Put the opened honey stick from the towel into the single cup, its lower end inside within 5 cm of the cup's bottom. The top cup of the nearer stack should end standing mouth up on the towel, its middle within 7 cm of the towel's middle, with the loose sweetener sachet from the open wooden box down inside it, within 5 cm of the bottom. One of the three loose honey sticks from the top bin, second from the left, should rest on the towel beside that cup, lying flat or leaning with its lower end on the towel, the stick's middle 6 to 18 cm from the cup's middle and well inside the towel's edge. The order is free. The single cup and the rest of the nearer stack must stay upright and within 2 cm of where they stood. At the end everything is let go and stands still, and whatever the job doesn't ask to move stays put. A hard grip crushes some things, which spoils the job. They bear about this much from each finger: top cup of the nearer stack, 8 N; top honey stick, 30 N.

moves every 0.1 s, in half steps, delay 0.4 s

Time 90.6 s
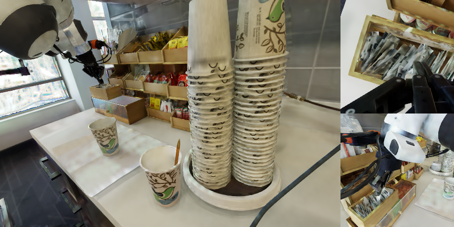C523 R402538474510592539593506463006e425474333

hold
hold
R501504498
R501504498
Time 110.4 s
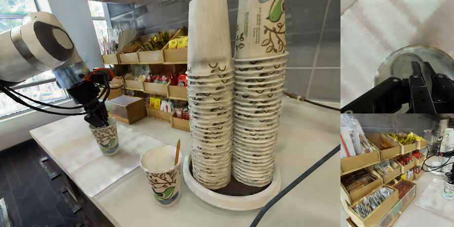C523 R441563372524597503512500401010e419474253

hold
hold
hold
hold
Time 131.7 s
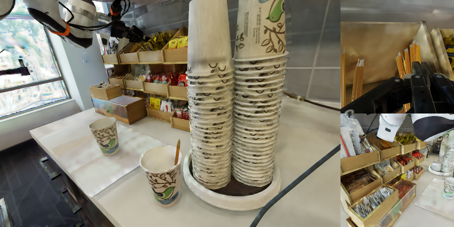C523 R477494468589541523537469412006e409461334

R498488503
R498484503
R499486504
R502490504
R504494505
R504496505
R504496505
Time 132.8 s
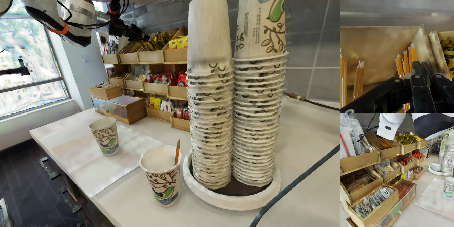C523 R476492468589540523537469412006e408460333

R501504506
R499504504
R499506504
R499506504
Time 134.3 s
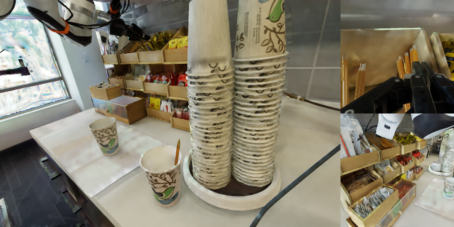C523 R476492469588541523537469412008e409461334

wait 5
R503506500
R504512498
R507516498
R510520497499498502500
R508514496
R505510496
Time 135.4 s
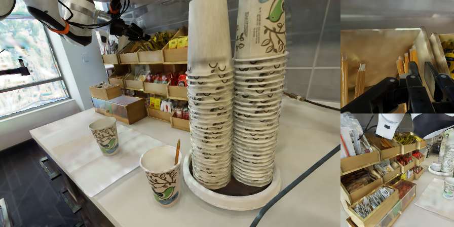C523 R476492469588541523537469412015e409461334

R501504498500498500492
R500504500500498500492
R501504498500498500495
R502502497
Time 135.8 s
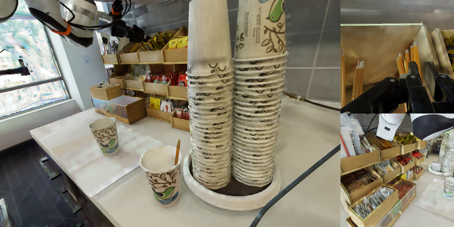C523 R477494468588542522537469412015e410461334

R502502497
R502502497
R502502497
R501502496
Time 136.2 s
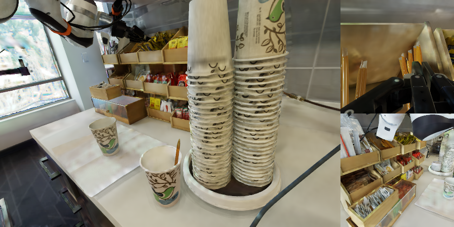C523 R477494469588542523537469413007e410462334

R501502496
R499502494
R499502494
R499502494
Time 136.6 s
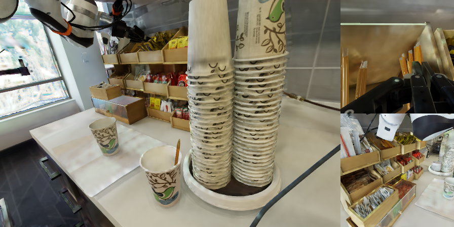C523 R477495469587543523538470413007e410462334

R499502494
R499502494
R498502496
hold
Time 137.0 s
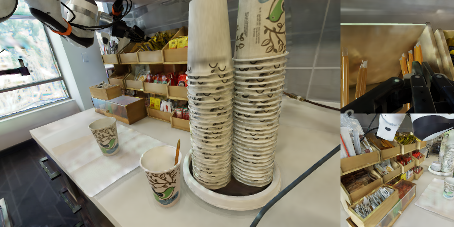C523 R477495469587543524539470413007e410461334

hold
hold
hold
R498496499
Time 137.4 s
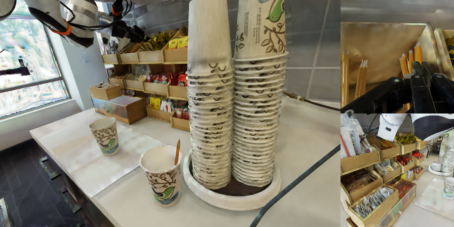C523 R477495469587542524539469413007e410461334

R497490500
R496486499
R494480501
R494480501
R496480502
R496480502
R496480502
R498480503
R499482504
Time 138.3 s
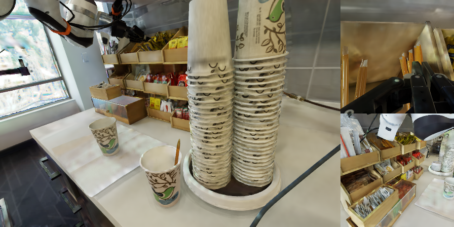C523 R477495468587543523538469413007e409461333

R500488507
R501496508
R501502508
R500504507
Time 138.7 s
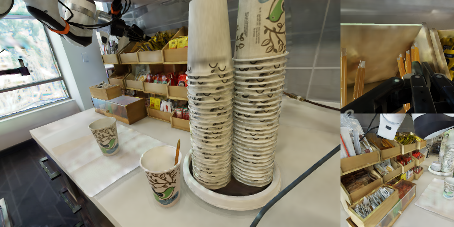C523 R477493468588542522537469413007e409460333

R500506507
R500506507
R500506507
R500506507
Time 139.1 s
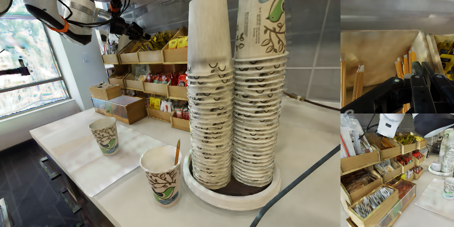C523 R477491468588542523537469413007e409460333

R500506507
R501504506
R502502504
hold
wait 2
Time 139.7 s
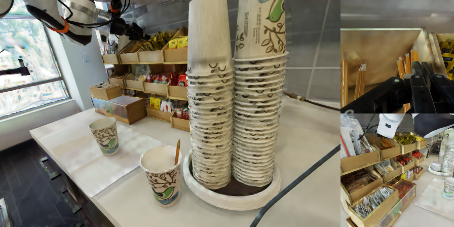C523 R477492468588542523538469413007e409460333

hold
hold
R500498500501500498506
R500498500501500498506
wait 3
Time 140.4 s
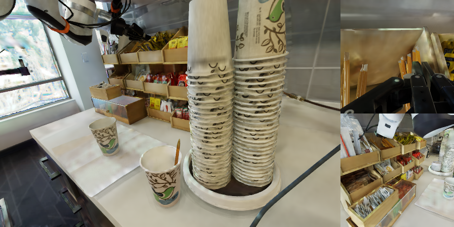C523 R477492468587543523538469413008e409461334

hold
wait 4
R501504498
R502510497501502498500
R502514494
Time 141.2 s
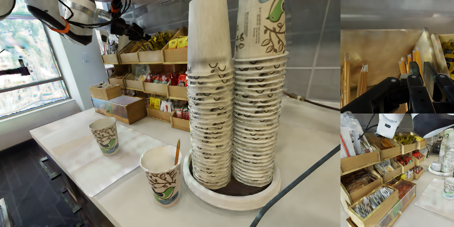C523 R477492469587542523538469413013e409461334

R502520494501504498500
R499518494
R498514496
R495510496500502500493
R496508495500502500493
R496506495
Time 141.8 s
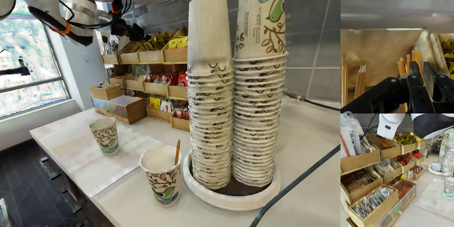C523 R478493468588542523537469412013e409461334

R496506495
R498506496
R498506496
R498506496
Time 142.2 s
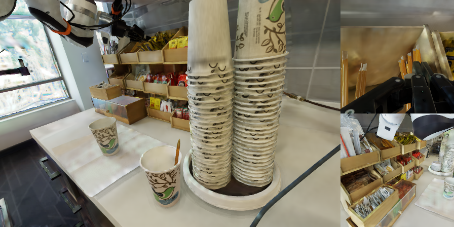C523 R478494468588542523537469412005e409461334

R498506496
R498506496
R498504496
R498504496
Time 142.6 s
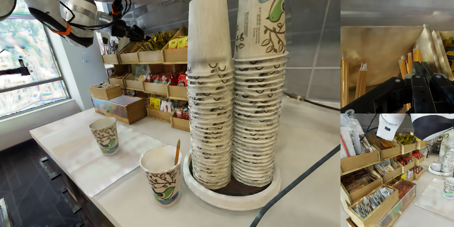C523 R478494468588541523537470412006e409461334

R498504496
R498504496
R500504497
hold
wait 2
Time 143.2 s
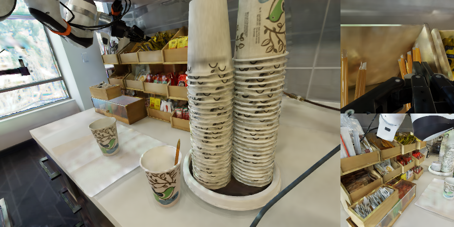C523 R477494468588541522536469412006e409461334

R498496499
R497492498
R496486499
R496482499
R494482501
R496482502
R496484502
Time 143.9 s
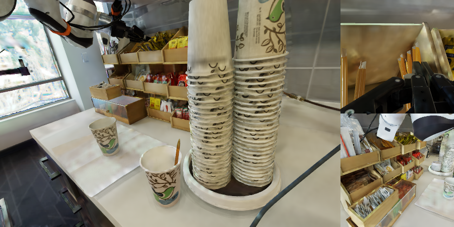C523 R477494468589541522536469412006e409461334

R496484502
R498484503
R498484503
R498484503
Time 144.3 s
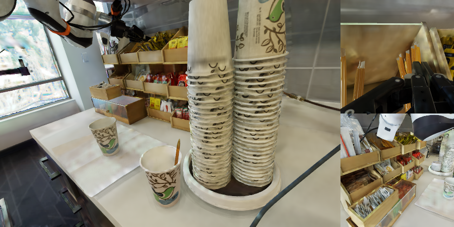C523 R477494468589541521536469412006e409461334

R502482501
R504484501
R507488500
R504494501
R504500501
hold
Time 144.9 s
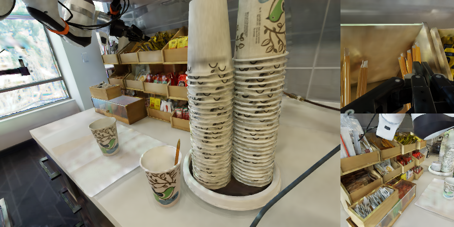C523 R476493468588542522536470412006e409461334

hold
R500502503
R499502504
R499502504
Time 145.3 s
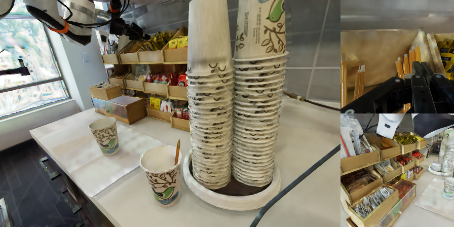C523 R477492468588541522536469412006e409461334

R499502504
R499502504
R499502504
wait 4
R500492503
R498482503
R498472503
R496466505
R495472504
R494480501
R496488499
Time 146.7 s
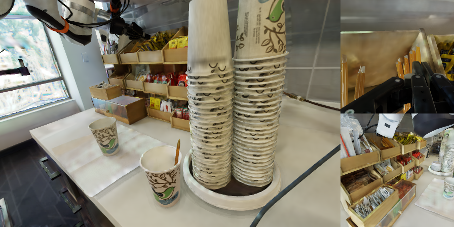C523 R477491468588541522536469412006e408461334

R497494498
R497494498
R497494498
R497496498
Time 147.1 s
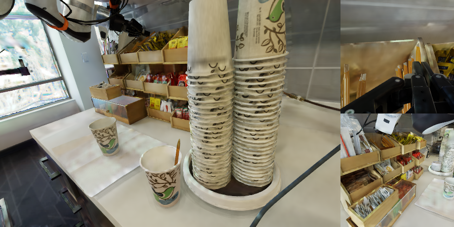C523 R477488469588541523537470412006e408461334

R498496496
R498498496
R498500496
hold
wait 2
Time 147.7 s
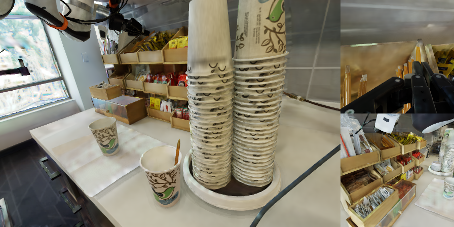C523 R476487469588542523537470412006e408460334

hold
hold
R475500484
R450498467
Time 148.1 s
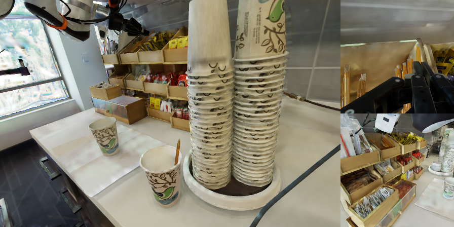C523 R476487469588542522536469412006e408460334

R439498459
R427498440502504497495
R424502428504506498514
R432506424505508496500
R439516414509514502500
R444528408514520505494
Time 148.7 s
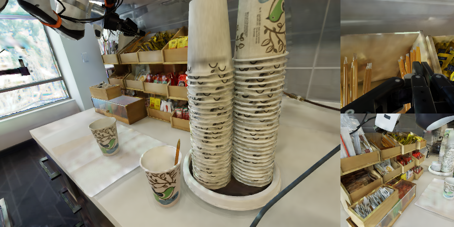C523 R470487467587544523538470413005e406458332

R451532408515522506486e398446443
R457538407517524510488e383448446
R461540405522526511500
R472534414521526508500
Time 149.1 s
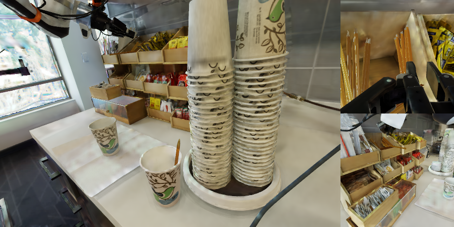C523 R459487460586547521536474411019e399452326

R477540410520526507500
R480550410517526508500
R483556407516528509495
R491558406515528506514
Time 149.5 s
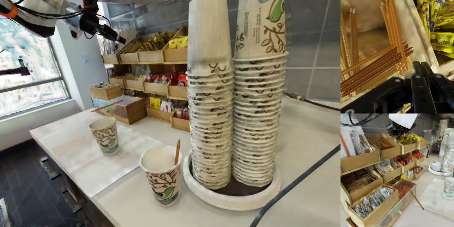C523 R450493449581556516529484406006e387446320

R494562408512524507500
R495566411511522508500
R500552430509516504492
R504556435506514505486
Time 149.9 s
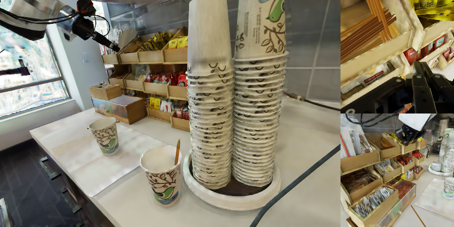C523 R444501440576564512520494402004e370443316

R504566438505514506490
R502580434504514511500
R504566445505512506500
R502568444504510508500
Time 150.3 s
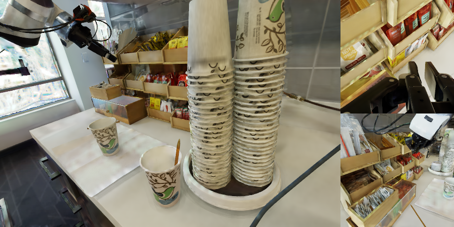C523 R442510430572569507512498401011e359442313

R501572443504510508495
R500582437504510511514
R504566445504510508500
R504570445504510508500
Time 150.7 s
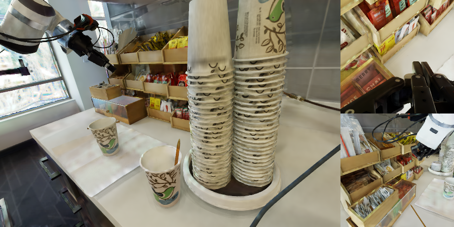C523 R441520423567574504508498400006e357443311

R501574446504510508492
R501584443503510510486
R500570450502508507490
R503576457504508505500
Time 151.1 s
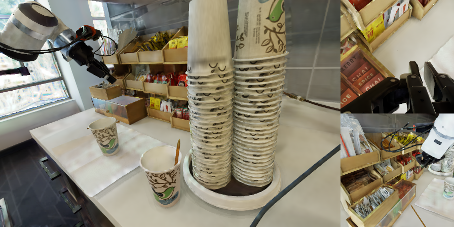C523 R440530417562579502504499400017e356442310

R502584464504506505500
R504598465504506505500
R508582473
R510590480
